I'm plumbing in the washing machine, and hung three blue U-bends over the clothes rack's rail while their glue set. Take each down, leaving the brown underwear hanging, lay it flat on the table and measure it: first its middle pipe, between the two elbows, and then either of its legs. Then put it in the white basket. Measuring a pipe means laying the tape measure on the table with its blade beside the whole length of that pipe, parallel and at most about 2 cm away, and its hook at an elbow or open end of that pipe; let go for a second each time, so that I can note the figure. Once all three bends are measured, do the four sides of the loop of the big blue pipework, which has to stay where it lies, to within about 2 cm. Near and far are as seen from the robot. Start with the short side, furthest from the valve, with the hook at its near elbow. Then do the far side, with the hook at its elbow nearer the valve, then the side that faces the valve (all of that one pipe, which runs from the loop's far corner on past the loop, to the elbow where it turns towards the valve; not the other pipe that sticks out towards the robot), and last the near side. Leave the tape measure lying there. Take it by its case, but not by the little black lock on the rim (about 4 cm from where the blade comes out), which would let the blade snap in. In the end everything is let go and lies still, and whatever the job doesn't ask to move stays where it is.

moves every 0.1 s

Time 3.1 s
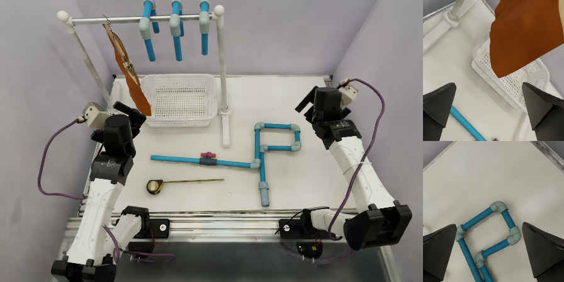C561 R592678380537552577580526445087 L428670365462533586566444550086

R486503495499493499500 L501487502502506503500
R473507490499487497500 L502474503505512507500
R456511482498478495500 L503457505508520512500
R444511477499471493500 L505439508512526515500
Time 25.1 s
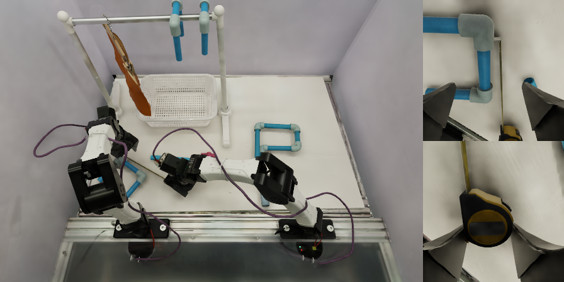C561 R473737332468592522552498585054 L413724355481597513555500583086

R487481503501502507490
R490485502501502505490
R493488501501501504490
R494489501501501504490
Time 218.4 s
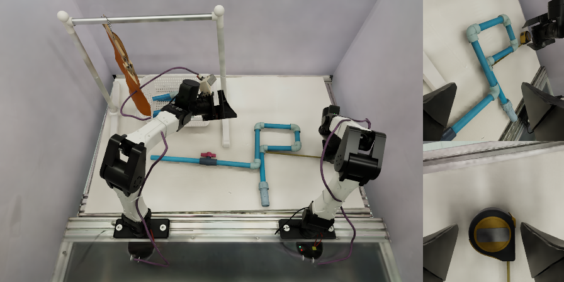C561 R632737366564576491487500401082 L516693387581543539557429458084

R499504497
R499504496
R499504496
R499504495
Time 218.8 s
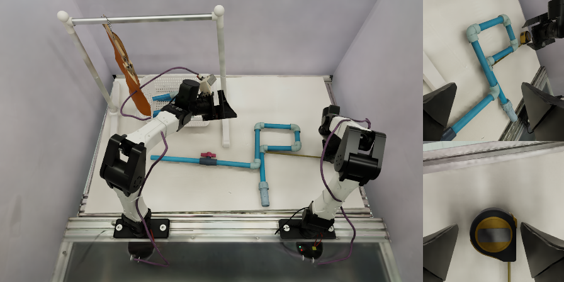C561 R632737366564576492487500401082 L516693387581543539557429458084

R499504496
R499503497
R499502499
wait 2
R500490499
R500479499
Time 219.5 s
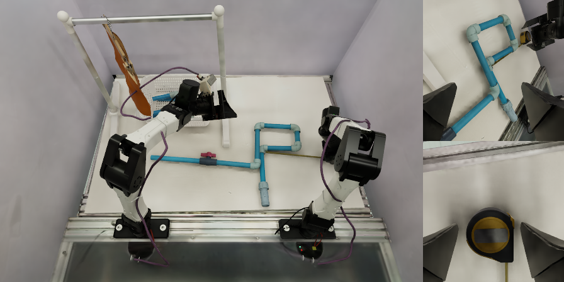C561 R632737365564576491488499401082 L516693387581543539557429458084

R496461500
R493445503
R485435506
R478436503
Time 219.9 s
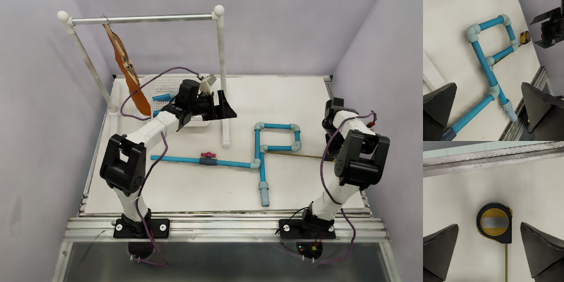C561 R630724368564576493489501401082 L516693387581543539557429458084

R475448498
R478458493497503501500
R488473490497504501500
R495482491498504500500
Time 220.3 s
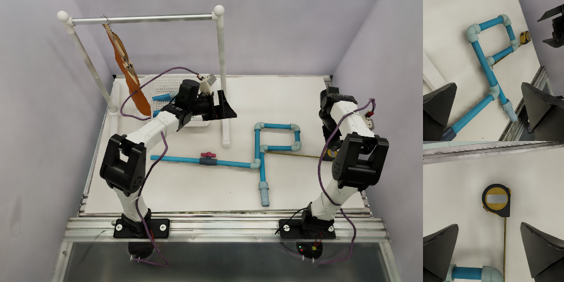C561 R624714369564577493491499400082 L516693387581543539557429458084

R499489492499504500500
R500490496500503500500
R500490499501503499500
R501490501502502499500
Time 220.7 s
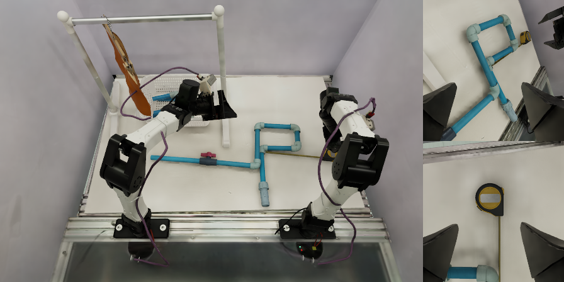C561 R623713367563577491489497401082 L516693387581543539557429458084

R501492502502502499500
R501495500
R500497500
R500498500
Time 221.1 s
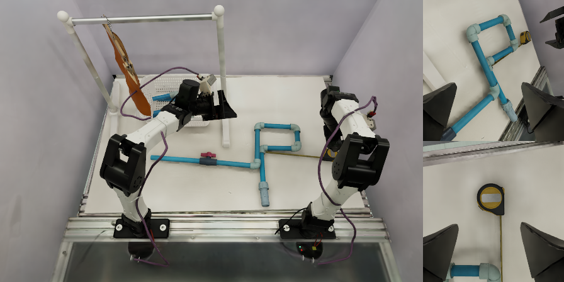C561 R623711367563577490487498401082 L516693387581543539557429458084

hold
R501498501
R501498501
hold
hold
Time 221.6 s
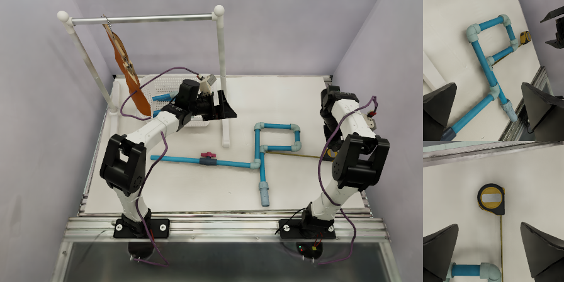C561 R623711367563577491487499401082 L516693387581543539557429458084

hold
hold
hold
hold
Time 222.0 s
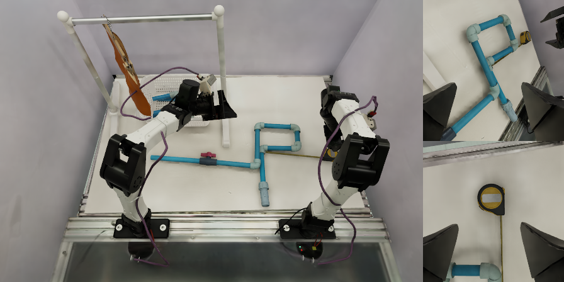C561 R623711367563577491487499401082 L516693387581543539557429458084

hold
hold
hold
hold
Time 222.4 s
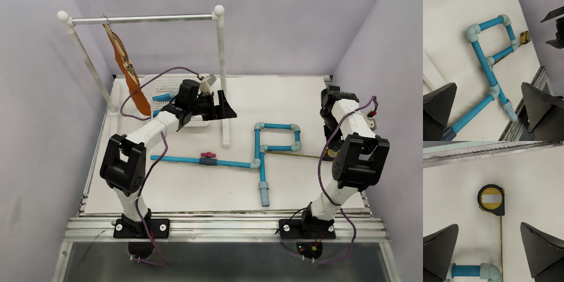C561 R623711367564577491487499401082 L516693387581543539557429458084

hold
hold
hold
hold
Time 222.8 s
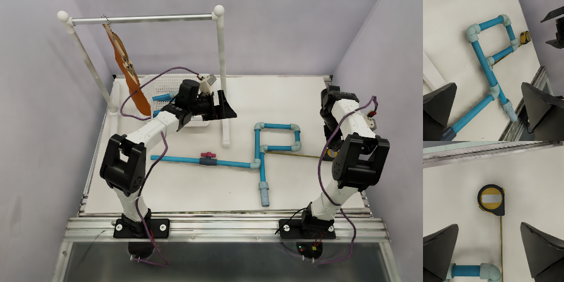C561 R623711367564577491487499401082 L516693387581543539557429458084

done
